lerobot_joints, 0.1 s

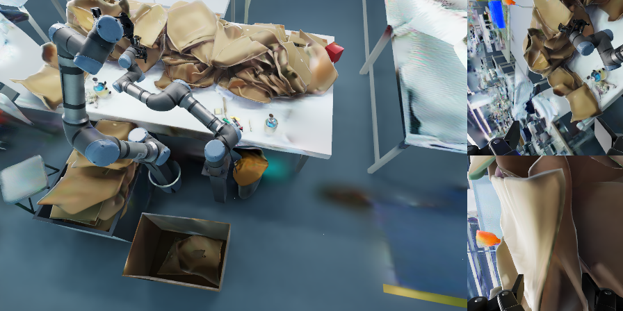R joints -26 -163 -28 -18 37 121, 746 497 938, 95 12 -30, -31 9 -95, 70. L joints -115 -60 -60 -125 145 41, 162 248 1495, 57 64 -52, -49 -24 -84, 88. Camera -621 -458 2162, 44 8 -89, 20 -98 1
{"right_j1.pos": -26.1, "right_j2.pos": -163.3, "right_j3.pos": -27.7, "right_j4.pos": -18.2, "right_j5.pos": 37.1, "right_j6.pos": 121.2, "right_grip.pos": 80, "left_j1.pos": -115.2, "left_j2.pos": -60.0, "left_j3.pos": -60.0, "left_j4.pos": -125.0, "left_j5.pos": 145.0, "left_j6.pos": 41.2, "left_grip.pos": 100}

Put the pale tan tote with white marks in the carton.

{"right_j1.pos": -26.1, "right_j2.pos": -163.6, "right_j3.pos": -27.8, "right_j4.pos": -18.0, "right_j5.pos": 37.2, "right_j6.pos": 121.2, "right_grip.pos": 80, "left_j1.pos": -115.2, "left_j2.pos": -60.0, "left_j3.pos": -60.0, "left_j4.pos": -125.0, "left_j5.pos": 145.0, "left_j6.pos": 41.2, "left_grip.pos": 100}
